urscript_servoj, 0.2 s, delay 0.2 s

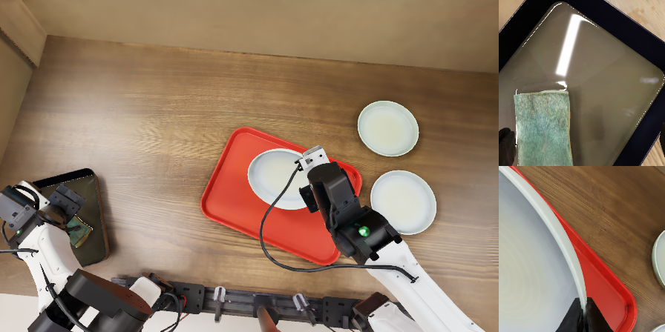R joints 36 72 54 -32 20 -6, 307 -95 204, 70 8 -71, 43 -84 33, 3. L joints 59 80 45 -25 4 -2, 182 526 111, 34 39 -86, 85 -51 10, 87. Camera 74 51 924, 31 2 -95, 9 -100 1
servoj([0.6343, 1.2490, 0.9394, -0.5592, 0.3578, -0.0977]) # right
rq_move(247) # right
servoj([1.0306, 1.3957, 0.7867, -0.4410, 0.0770, -0.0367]) # left
rq_move(16) # left

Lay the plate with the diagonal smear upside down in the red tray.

servoj([0.7305, 1.2374, 0.8472, -0.3200, 0.6305, -0.1781]) # right
rq_move(255) # right
servoj([0.8857, 1.4305, 0.9281, -0.5286, 0.2154, -0.2519]) # left
rq_move(18) # left
